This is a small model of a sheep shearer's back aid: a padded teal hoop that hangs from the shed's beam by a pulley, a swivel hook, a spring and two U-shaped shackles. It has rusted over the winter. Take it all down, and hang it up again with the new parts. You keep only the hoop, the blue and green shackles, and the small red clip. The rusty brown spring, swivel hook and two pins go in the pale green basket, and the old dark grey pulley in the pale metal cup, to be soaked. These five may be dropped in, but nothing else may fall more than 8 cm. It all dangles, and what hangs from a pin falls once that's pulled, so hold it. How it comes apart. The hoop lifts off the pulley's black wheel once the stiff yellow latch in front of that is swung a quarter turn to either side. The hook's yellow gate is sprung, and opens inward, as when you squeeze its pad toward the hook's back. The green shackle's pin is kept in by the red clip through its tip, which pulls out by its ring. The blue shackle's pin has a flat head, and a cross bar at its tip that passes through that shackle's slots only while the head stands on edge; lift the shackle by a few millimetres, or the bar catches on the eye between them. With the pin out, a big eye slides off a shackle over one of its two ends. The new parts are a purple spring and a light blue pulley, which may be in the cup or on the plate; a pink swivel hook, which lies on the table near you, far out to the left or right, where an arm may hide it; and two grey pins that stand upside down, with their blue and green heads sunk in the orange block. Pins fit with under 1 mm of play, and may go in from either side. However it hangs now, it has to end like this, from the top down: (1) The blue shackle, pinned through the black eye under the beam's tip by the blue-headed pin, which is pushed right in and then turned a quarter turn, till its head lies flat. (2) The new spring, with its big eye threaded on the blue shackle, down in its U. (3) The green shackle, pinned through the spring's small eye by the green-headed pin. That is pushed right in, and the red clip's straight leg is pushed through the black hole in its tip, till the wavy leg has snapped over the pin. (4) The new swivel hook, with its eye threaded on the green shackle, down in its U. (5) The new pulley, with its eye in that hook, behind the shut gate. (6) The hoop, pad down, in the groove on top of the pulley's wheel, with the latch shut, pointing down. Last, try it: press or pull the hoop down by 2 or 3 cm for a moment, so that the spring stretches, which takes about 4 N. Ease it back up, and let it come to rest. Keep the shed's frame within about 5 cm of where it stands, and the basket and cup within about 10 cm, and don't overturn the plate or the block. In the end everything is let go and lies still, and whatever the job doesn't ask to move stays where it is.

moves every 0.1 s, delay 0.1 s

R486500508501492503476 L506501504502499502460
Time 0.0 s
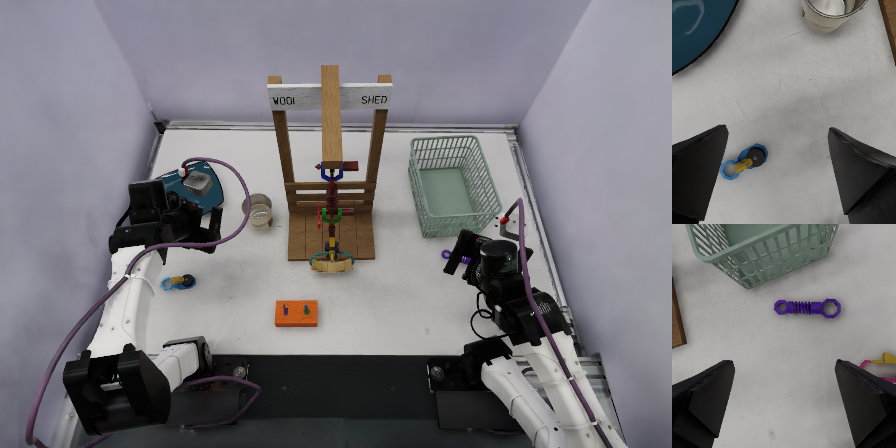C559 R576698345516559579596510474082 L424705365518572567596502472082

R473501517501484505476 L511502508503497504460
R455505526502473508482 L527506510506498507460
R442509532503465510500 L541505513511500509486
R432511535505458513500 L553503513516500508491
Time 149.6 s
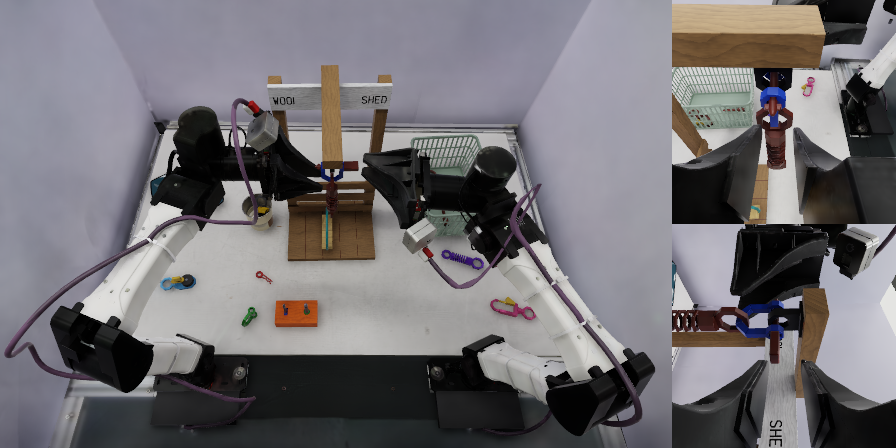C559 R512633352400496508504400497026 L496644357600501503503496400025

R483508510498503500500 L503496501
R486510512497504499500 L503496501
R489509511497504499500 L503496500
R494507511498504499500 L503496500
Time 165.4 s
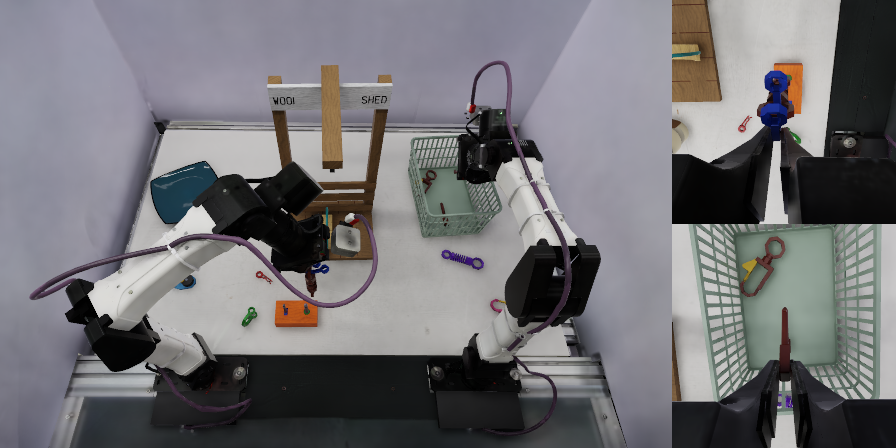C559 R577693401502578562600497502008 L487680330548588502503501400006

hold
hold
hold
hold
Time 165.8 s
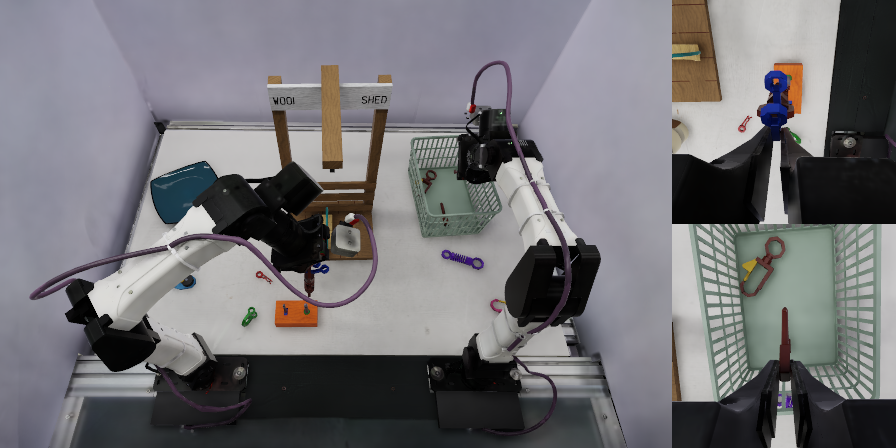C559 R577693401502578562600497501008 L487680330548588502503501400006

hold
hold
hold
hold
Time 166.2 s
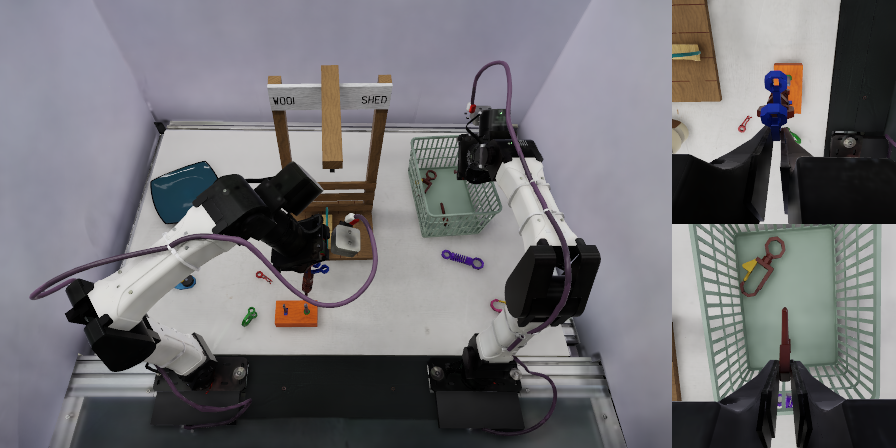C559 R577693401502578562600497501008 L487680330548588502503501400006

hold
hold
hold
hold
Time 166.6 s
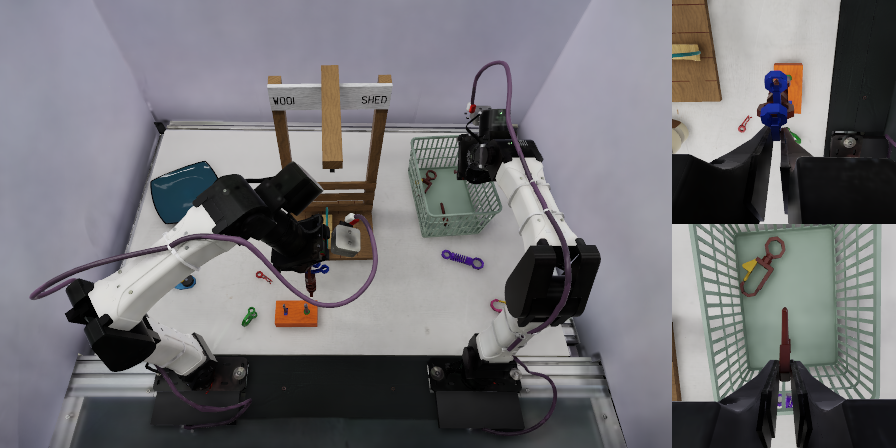C559 R577693401502578562600497501008 L487680330548588502503501400006

hold
hold
hold
hold
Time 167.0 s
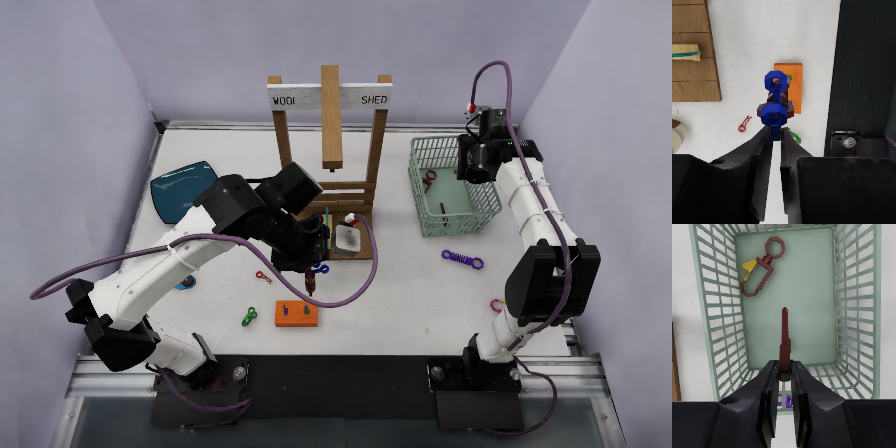C559 R577693401502578562600497501008 L487680330548588502503501400006

hold
hold
hold
hold
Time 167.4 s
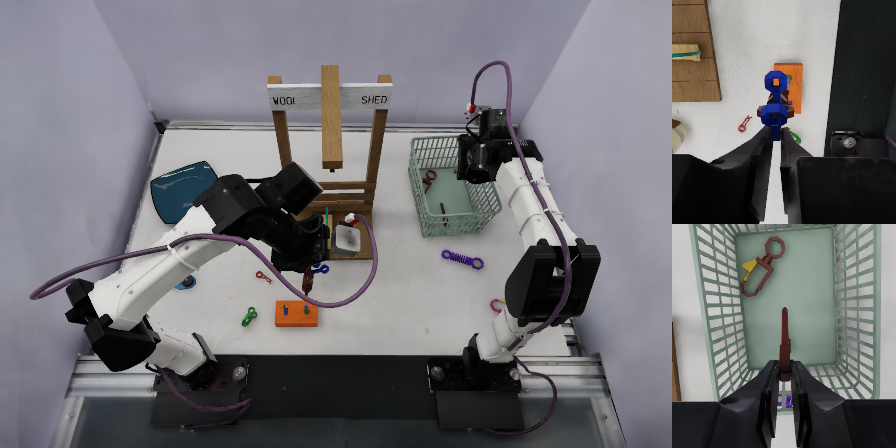C559 R577693401502578562600497501008 L487680330548588502503501400006

hold
hold
hold
hold
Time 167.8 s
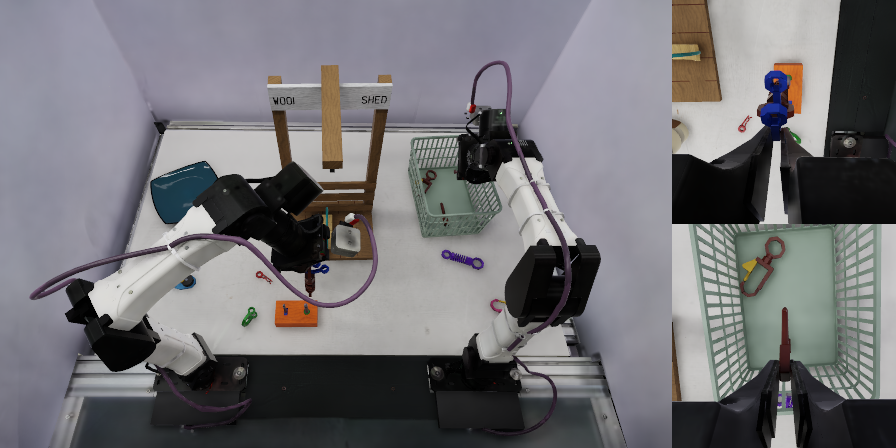C559 R577693401502578562600497501008 L487680330548588502503501400006

hold
hold
hold
hold
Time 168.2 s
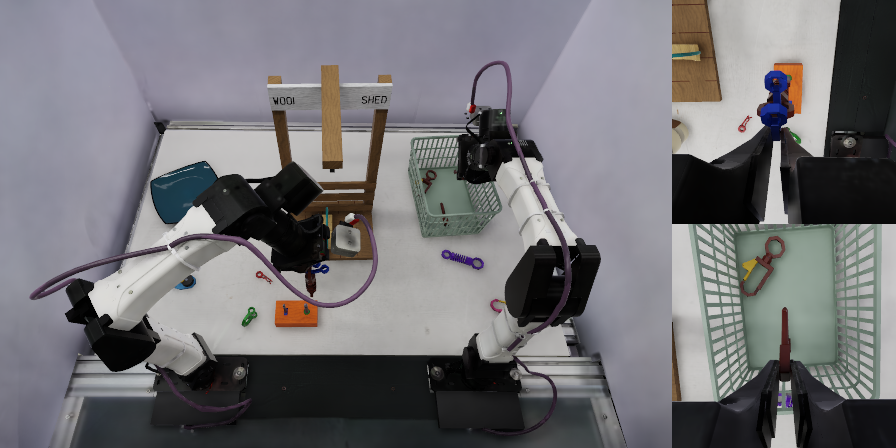C559 R577693401502579562600497501008 L487680330548588502503501400006

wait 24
R500500500500500500520
R500500500500500500520
R500499500500499500519
R499497501501499501500
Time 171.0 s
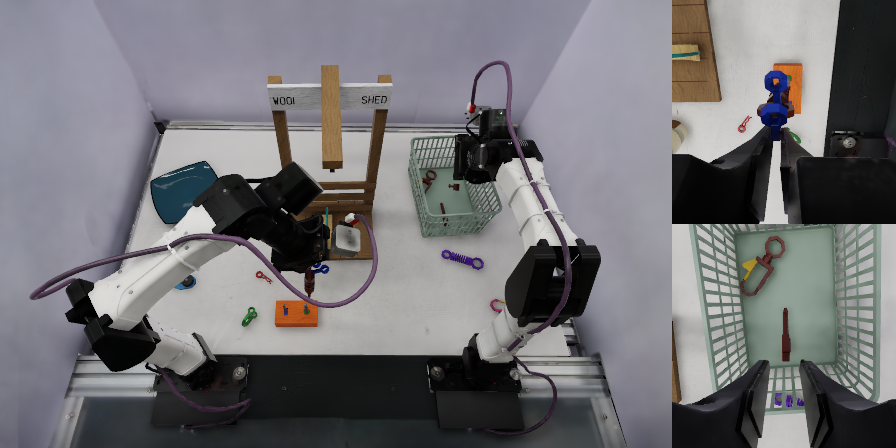C559 R577693401502579562600497501026 L487680330548588502503501400006

R490496499503497503500
R482495498505494505500
R467496494509490509500
R454499492511486513500
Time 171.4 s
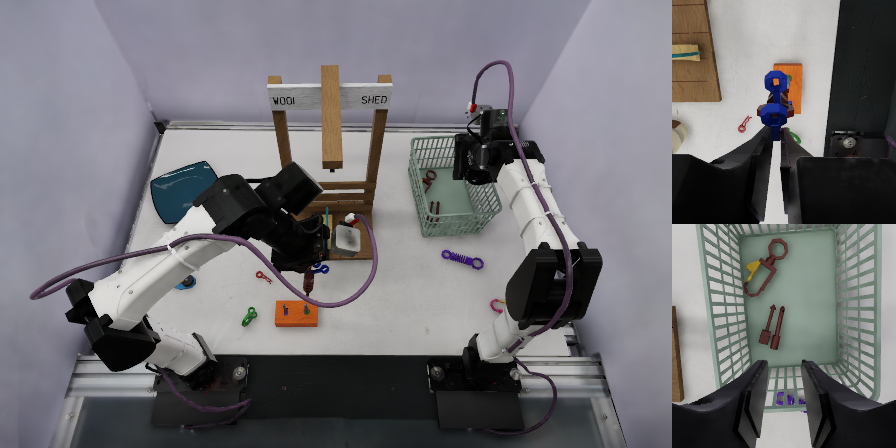C559 R575691400499576565600499504027 L487680330548588502503501400006

R436503488514480517500
R424502487516475520500
R416503482518471523500
R411501478520468525500
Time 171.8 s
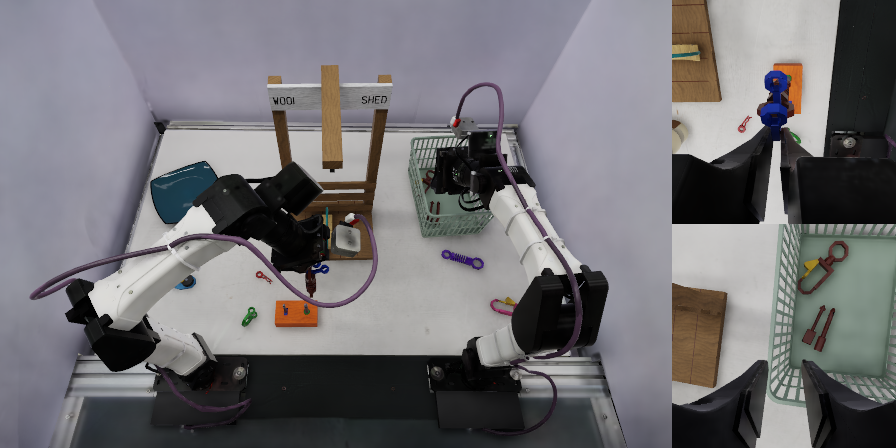C559 R557694392474567569596512524027 L487680330548588502503501400006

R411499472521466525500
R411495467522464526500
R415490461524463525500
R420487455525462525500
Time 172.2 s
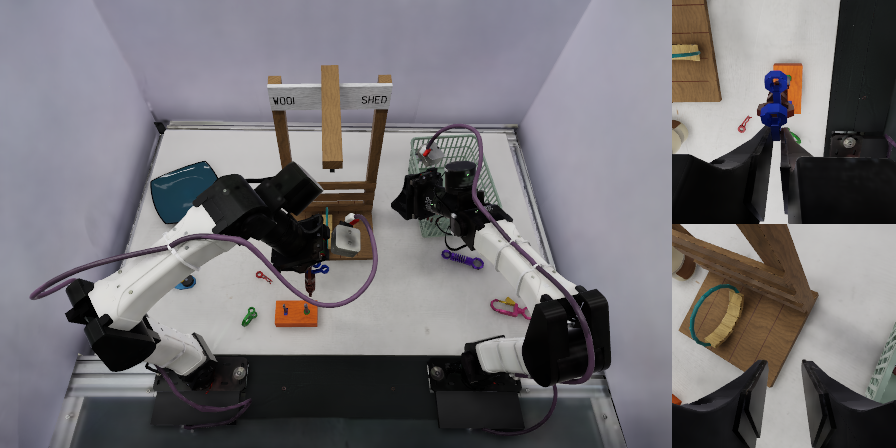C559 R536698382444551565582525552027 L487680330548588502503501400006

R427485446526461524500
R433483439527461524500
R443482431528461522500
R450482425529462522500
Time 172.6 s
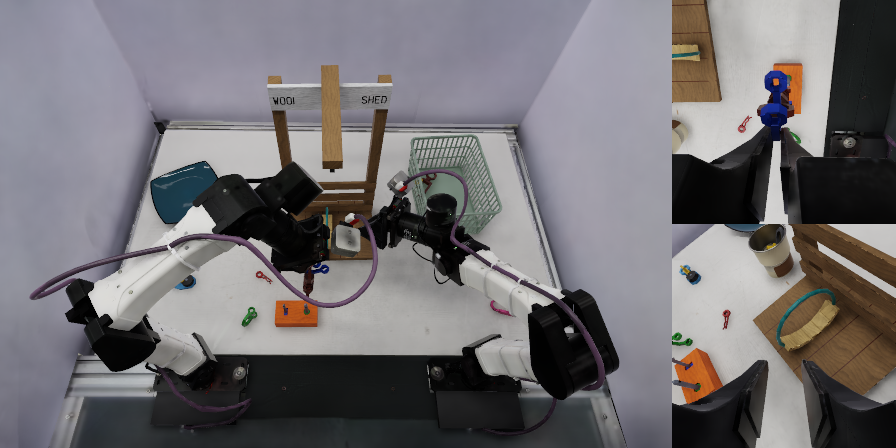C559 R513699362413522543548526584027 L487680330548588502503501400006

R461484426527465520500
R469488429525469518500
R479493440521474514500
R486497448517479511500
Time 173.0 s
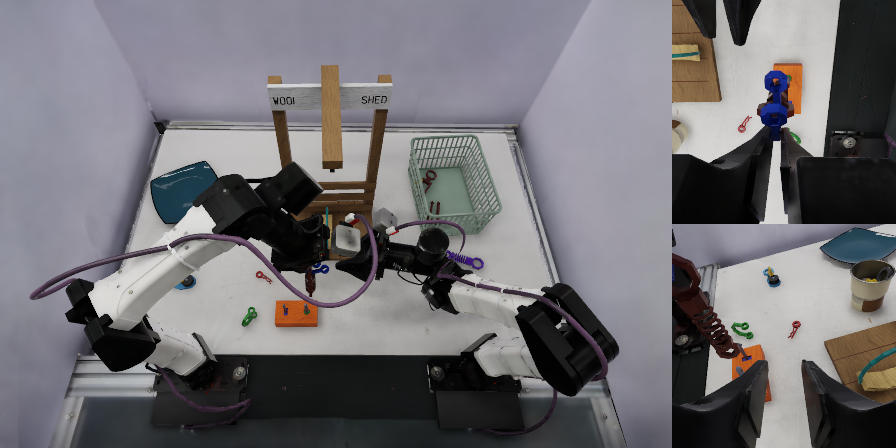C559 R502697341401501515515511598027 L487680330548588502503501400006

R493499461513485508500
R497502470510489506500
R499505482506494503500
R500507490504496501500
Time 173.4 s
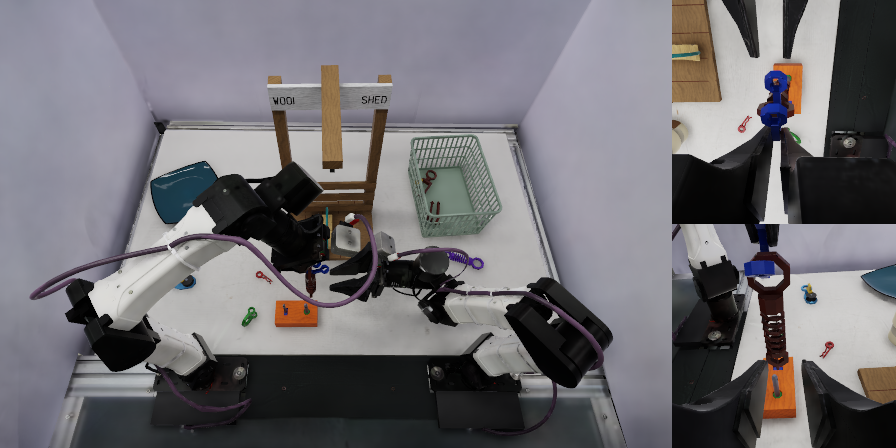C559 R500695331400492502502502600027 L487680330548588502503501400006

R500509495
R501510496
R501512497
R501512497
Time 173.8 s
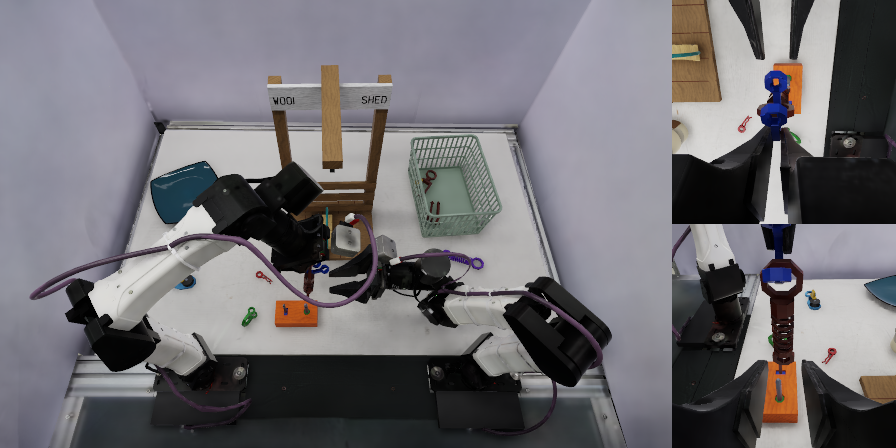C559 R500694331400491500500500600027 L487680330548588502503501400006

R501511498
R500507499
R500502499
hold
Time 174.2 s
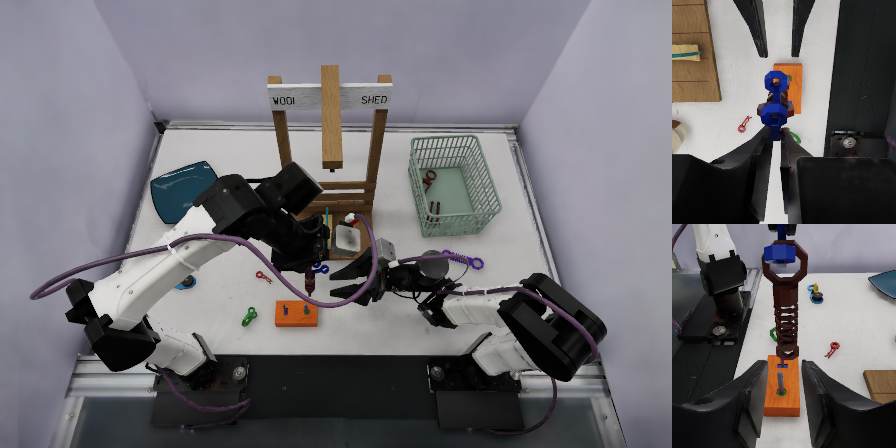C559 R500697330400492500500500600027 L487680330548588502503501400006

hold
hold
hold
hold
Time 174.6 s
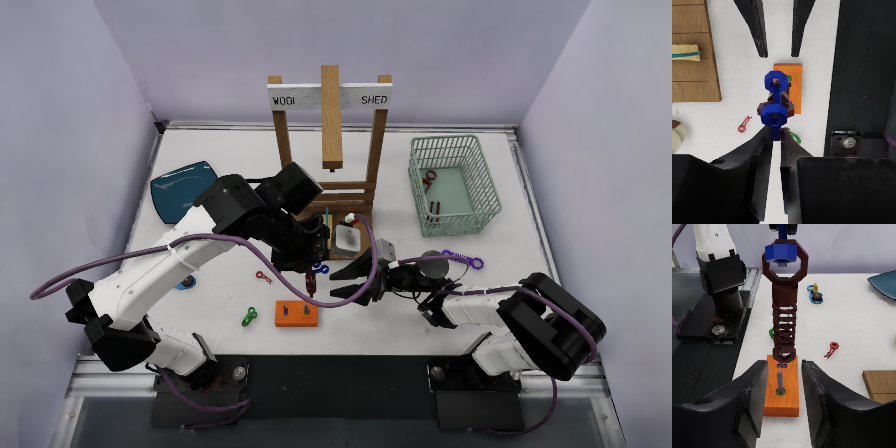C559 R500697330400492500500499600027 L487680330548588502503501400006

hold
hold
hold
hold
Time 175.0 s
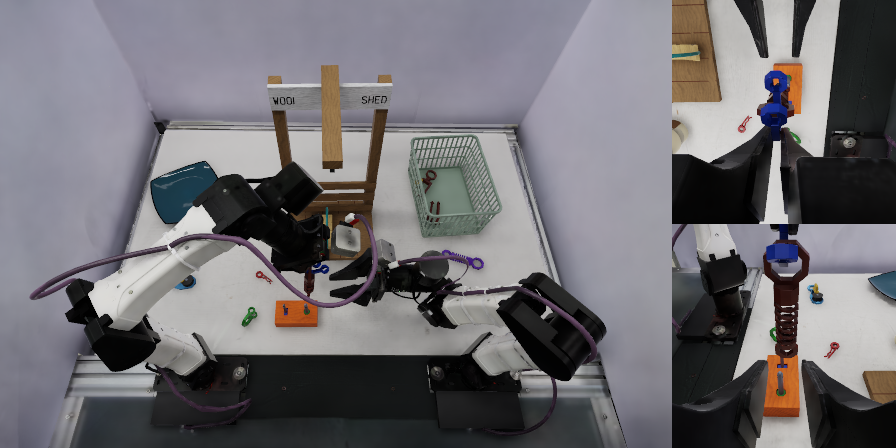C559 R500697330400492499499499600027 L487680330548588502503501400006

hold
hold
hold
hold
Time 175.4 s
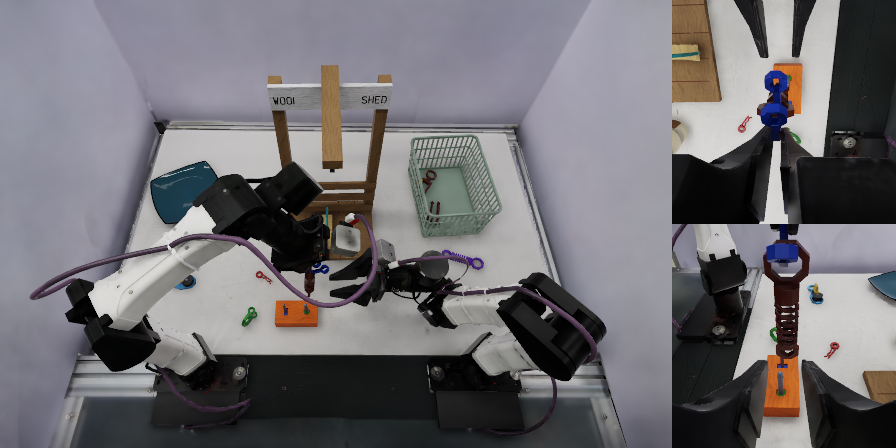C559 R500697330400492499499499600027 L487680330548588502503501400006

hold
hold
hold
hold
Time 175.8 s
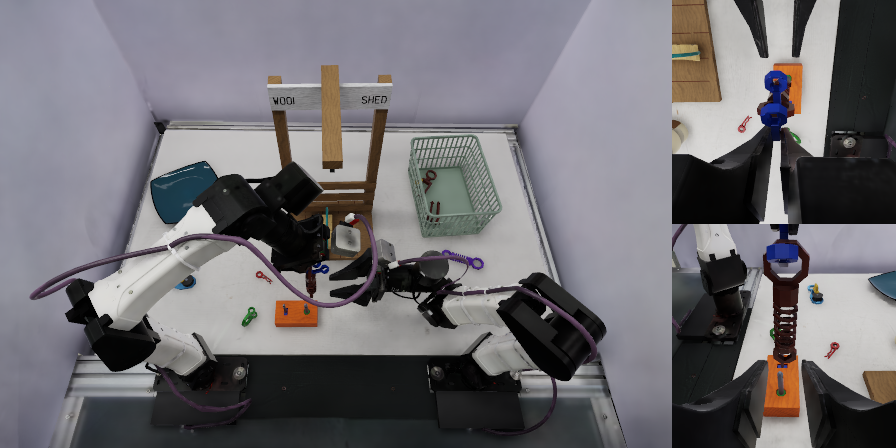C559 R500697330400492499499499600027 L487680330548588502503501400006

hold
hold
R500500501499501500519
R500501501499502499519
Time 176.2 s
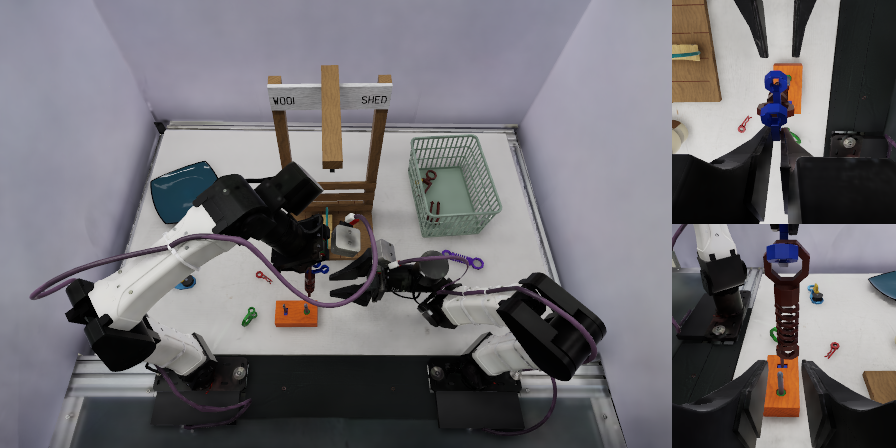C559 R500697330400492499499499600032 L487680330548588502503501400006

R499500501499503499514
R499499501499504499500
R497498504500505499500
R497498506500507499500
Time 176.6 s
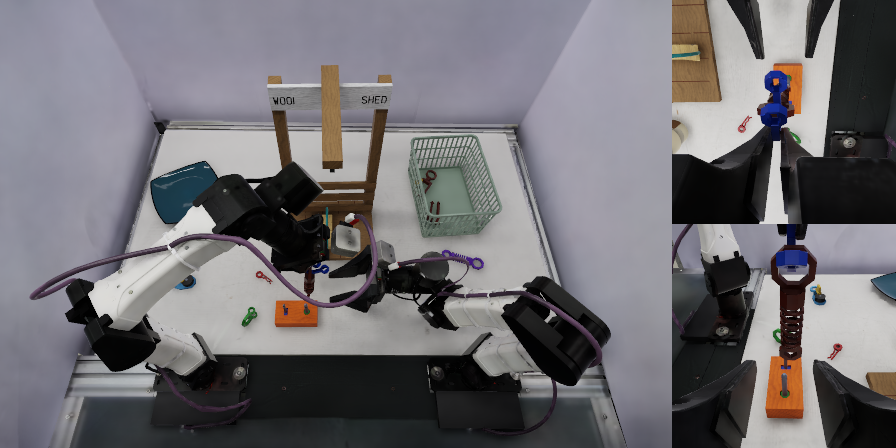C559 R499696329400492499499500600046 L487680330548588502503501400006

R491498507500506499500
R486497507501506499500
R479497508501505499500
R474494510501505500500
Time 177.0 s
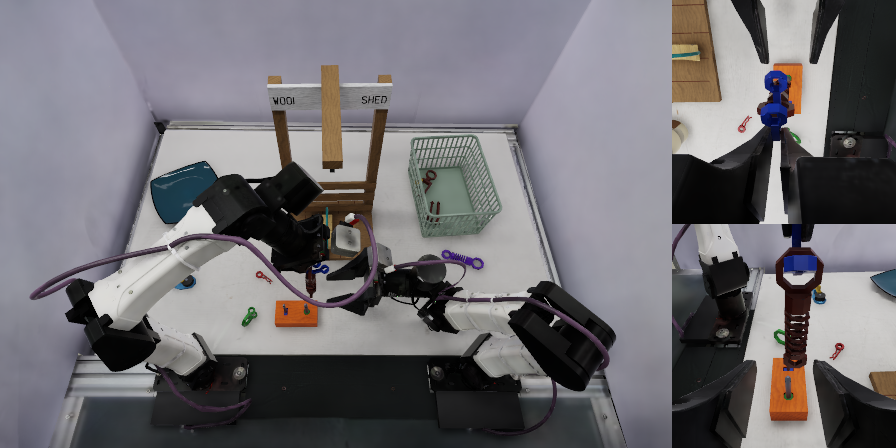C559 R497696327400494501501501600046 L487680330548588502503501400006

R474493513502504501500
R476494514502504501500
R482494513502504501500
R485492511502504501500
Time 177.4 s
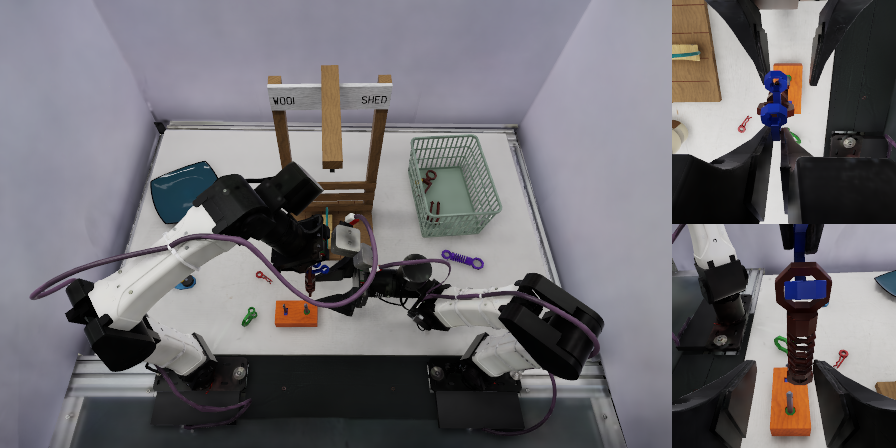C559 R491696327400495501501501600046 L487680330548588502503501400006

R490492510502504501500
R492494510502503501500
R494495510502503501500
R494494510503503502500
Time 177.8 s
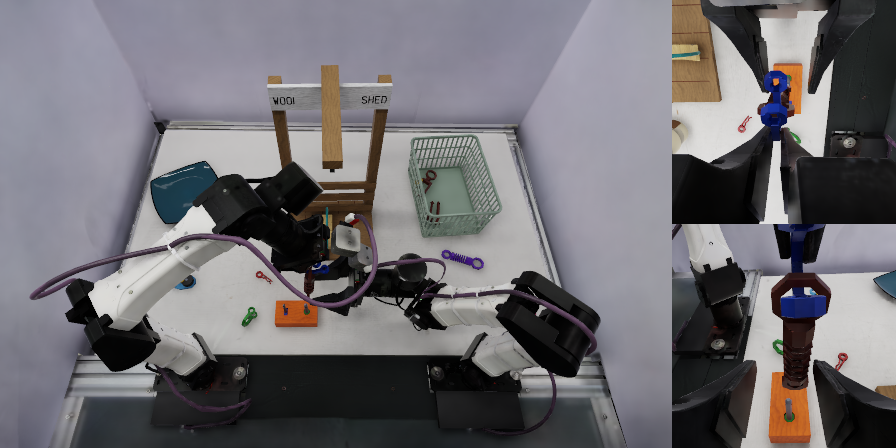C559 R490696327400495502502502600046 L487680330548588502503501400006

R494494510503503502500
R494494510503503502500
R495493508502502502500
R497493505502501502500
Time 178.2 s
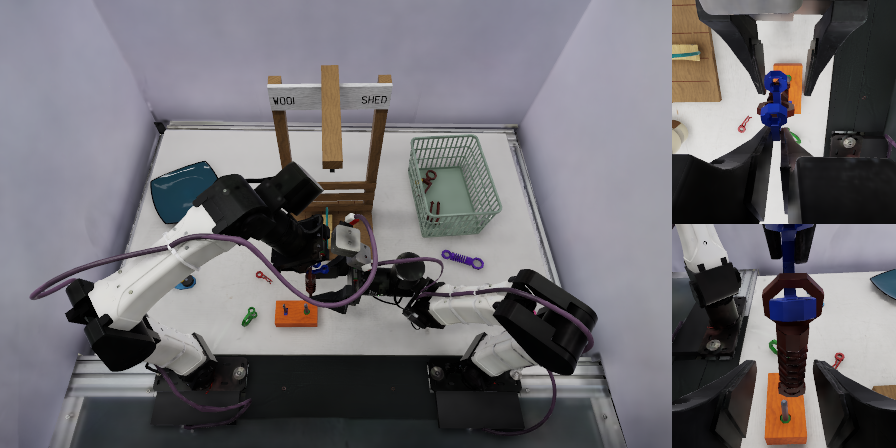C559 R488696329400495504504501600046 L487680330548588502503501400006

R499494503
R500497501
hold
hold
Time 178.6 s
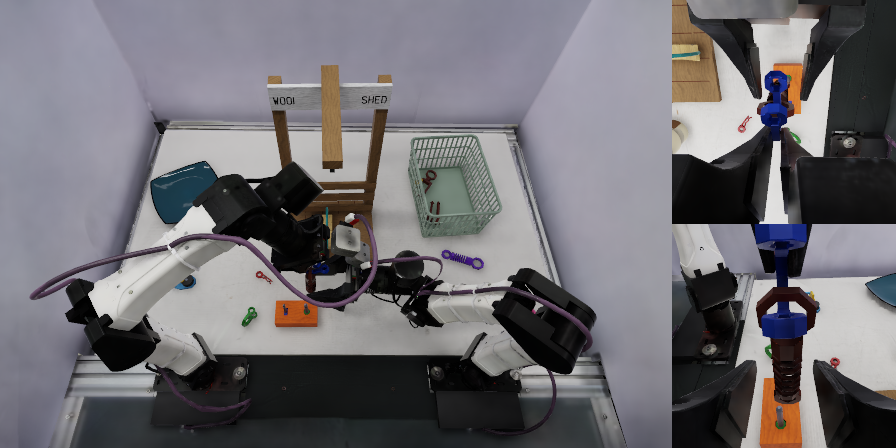C559 R488695330400494504504500600046 L487680330548588502503501400006

hold
hold
hold
R500500500500500500460
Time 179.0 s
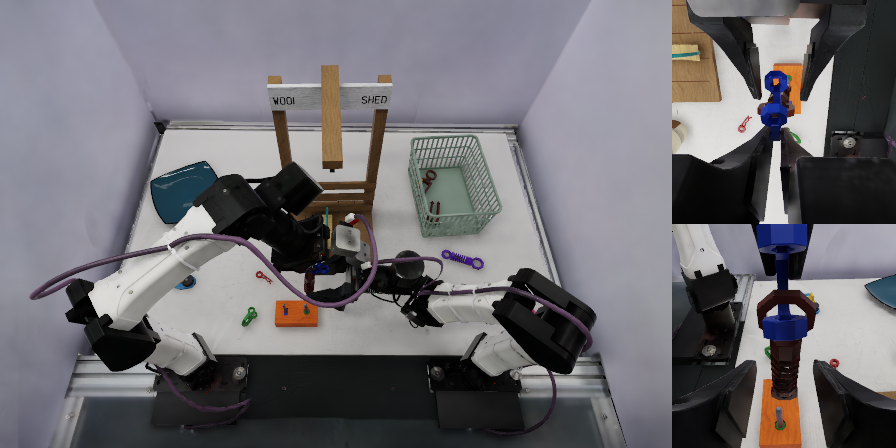C559 R488694330400494504504499600046 L487680330548588502503501400006

R500500500500500500460
R500501499500500500465
R500501500500500500480
R500501500500500500480
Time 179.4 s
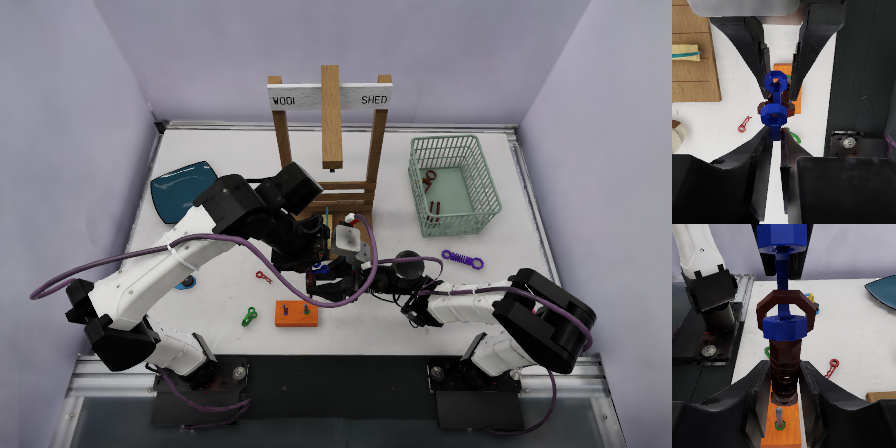C559 R488694330400494504504499600021 L487680330548588502503501400006

R500500500500500500480
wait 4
R500501500
hold
R501502500500500499490
R501502500
R502503500499500498490
R502503499499500497490
R503502498499500496490
R504502498499499495490
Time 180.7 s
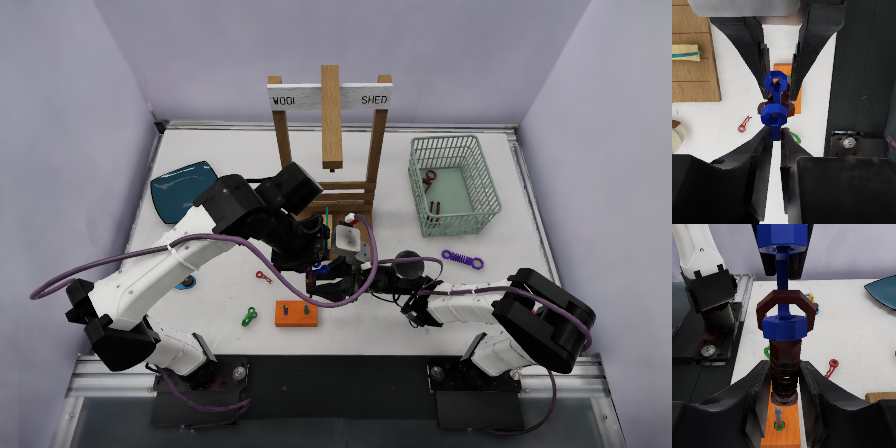C559 R488694330400494504504499600021 L487680330548588502503501400006

R505502498499499495490
R505501498499499495490
R505501499499499495490
R505501499499500495490
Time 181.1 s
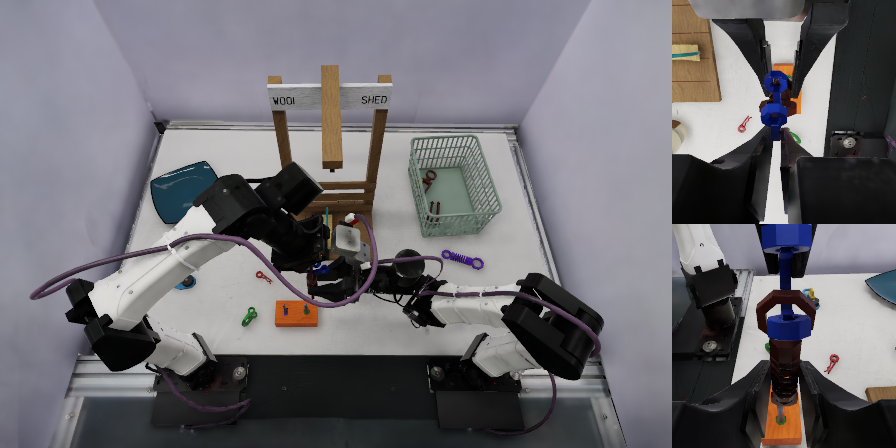C559 R489694329400497504504499600021 L487680330548588502503501400006

R506502500499500494490
R507502500499499494490
R508501500499499493490
R509500500499499493490
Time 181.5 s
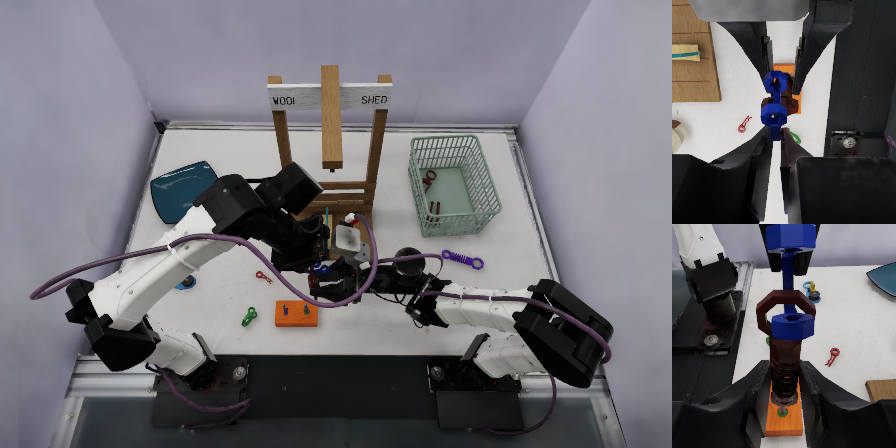C559 R490695329400502505505499600021 L487680330548588502503501400006

R509498499499499493490
R509497499499498493490
R509497499499498494490
R508498499499498494490
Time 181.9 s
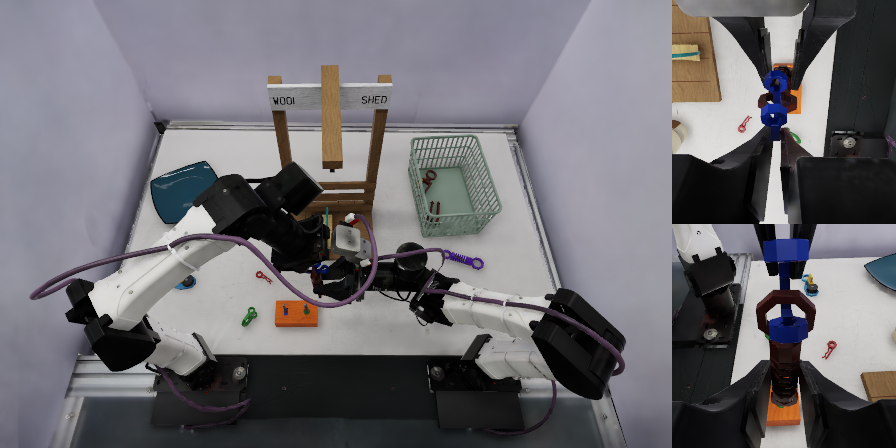C559 R492693330400506505505499600021 L487680330548588502503501400006

R507500498499498495490
R505499497499498496490
R504499498
R504499498
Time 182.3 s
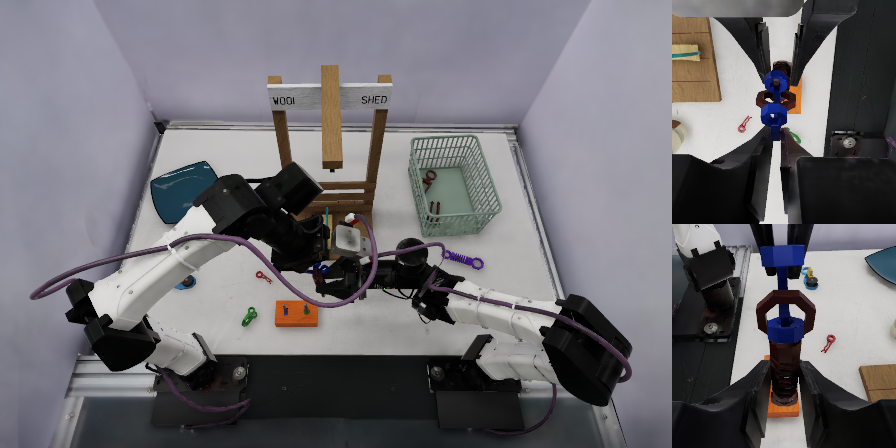C559 R492693330401510505505499600021 L487680330548588502503501400006

R504498498
R503497498
R503496498
R502496499
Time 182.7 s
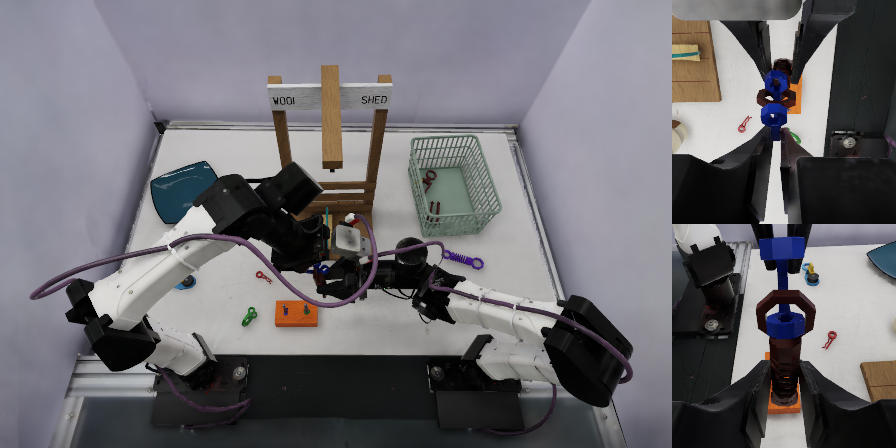C559 R493693329401511505505500600021 L487680330548588502503501400006

R501497499
hold
hold
hold
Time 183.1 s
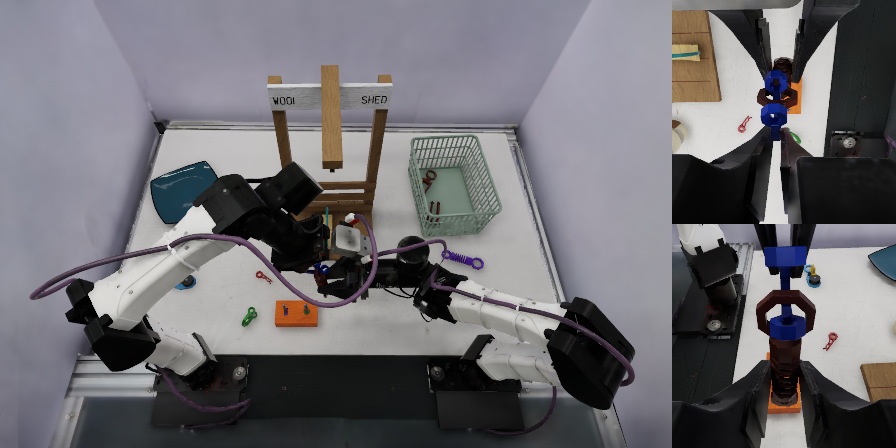C559 R493692329401511503503500600021 L487680330548588502503501400006

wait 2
L500501500
L500501499
L499502499
L499502499
L497503499
L495504499
L493505499
L492504499
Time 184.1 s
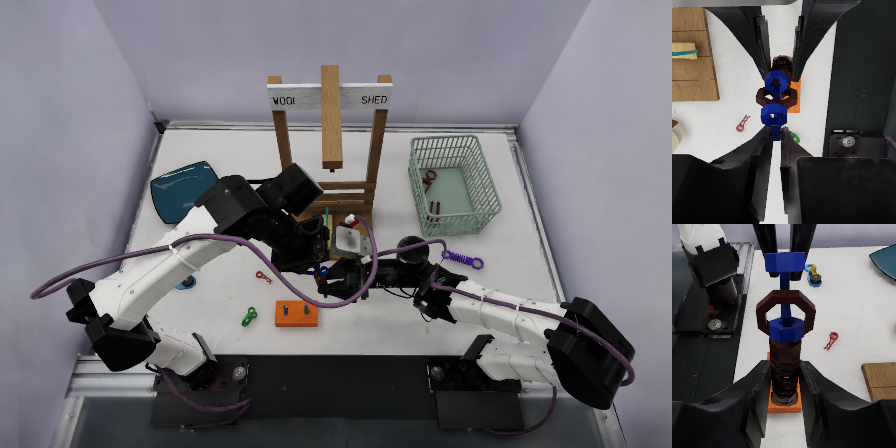C559 R493692329401511503503500600021 L486681329546589501503499400006

L491502500
L490502500502501498495
L490503500502502498495
L490504500502502498495
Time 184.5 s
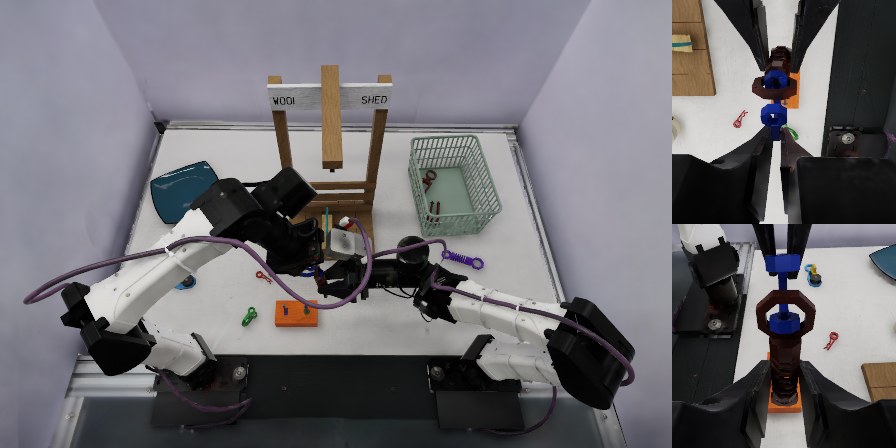C559 R493692329401511503503500600021 L483682329546589502504500400006

L488505500501502498495
L488506500
L489505499
L491504499
